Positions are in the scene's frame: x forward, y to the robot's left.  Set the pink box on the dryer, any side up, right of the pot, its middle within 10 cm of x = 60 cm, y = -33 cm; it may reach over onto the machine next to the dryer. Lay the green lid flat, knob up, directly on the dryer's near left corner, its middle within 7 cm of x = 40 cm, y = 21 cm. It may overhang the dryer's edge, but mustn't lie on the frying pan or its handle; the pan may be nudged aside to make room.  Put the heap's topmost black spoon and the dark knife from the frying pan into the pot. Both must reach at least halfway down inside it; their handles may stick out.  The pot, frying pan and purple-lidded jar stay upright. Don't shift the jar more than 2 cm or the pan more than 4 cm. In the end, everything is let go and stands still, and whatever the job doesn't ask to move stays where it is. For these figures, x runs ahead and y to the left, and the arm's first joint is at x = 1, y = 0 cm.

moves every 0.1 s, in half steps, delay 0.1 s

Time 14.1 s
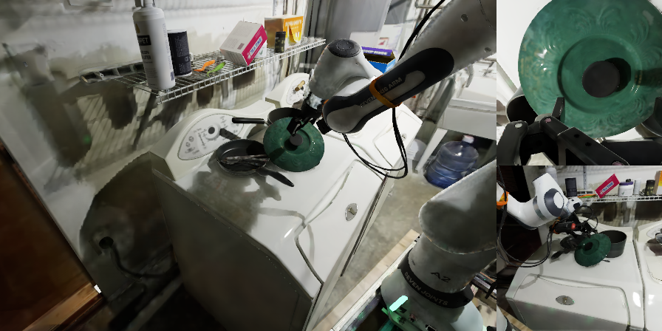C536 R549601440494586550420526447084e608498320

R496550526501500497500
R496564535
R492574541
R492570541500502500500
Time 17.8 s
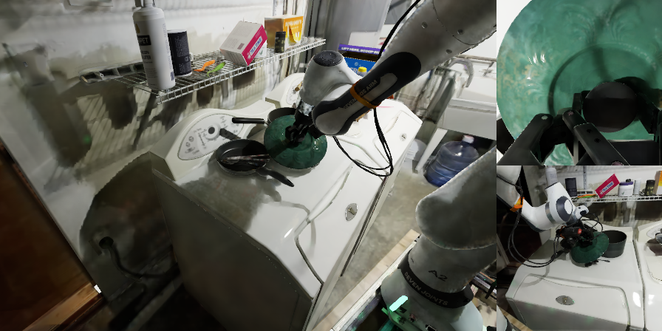C536 R548609444499591542420524445054e603498330

R460392444482498504490
R444410429476500504490
R430428417470500502490
R424438413467500504490
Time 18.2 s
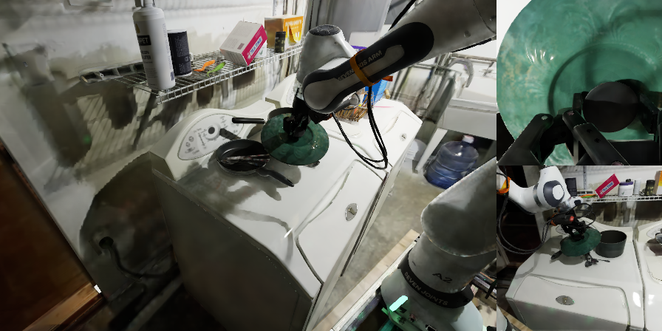C536 R542601429500597526421516441054e607497323

R420444413467502504490
R421448415469502503490
R419458416475502502490
R417470417479504503490
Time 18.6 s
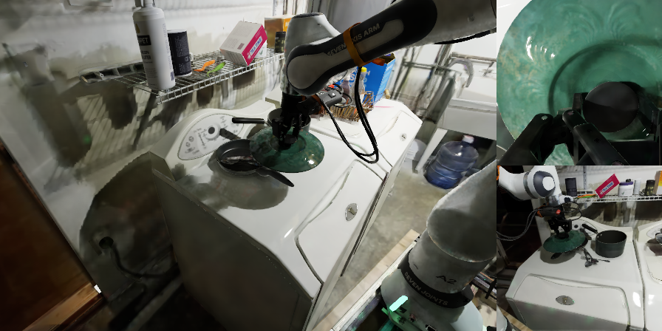C536 R531599410501600505422504438053e607497322

R416486415490506502490
R415500413497508503490
R416508410502508504490
R418514405504510505490
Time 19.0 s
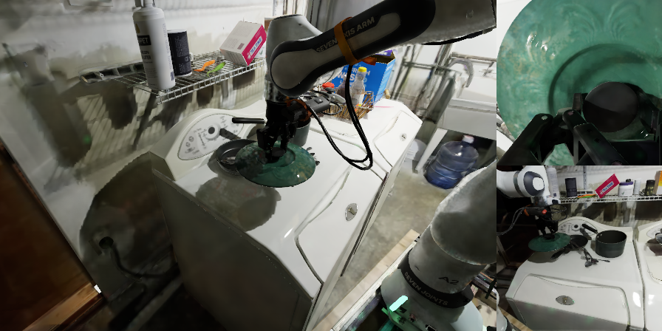C536 R521601395502600497423500436053e606498321

R422518408507510506490
R421522415510510507490
R430534435510510509490
R438544453509512509490
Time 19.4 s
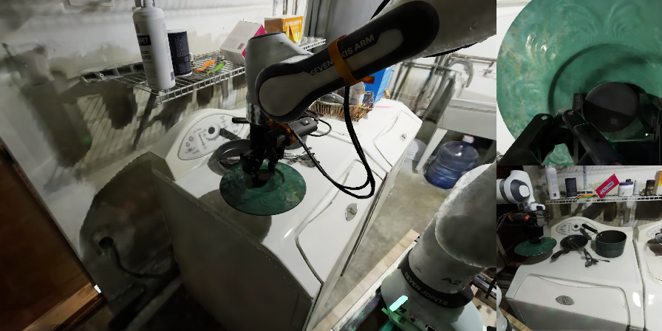C536 R511609374504600496424501435053e603498321

R453558484509512509490
R464568507509512509490
R471566524509510509490
R474560531509510509490
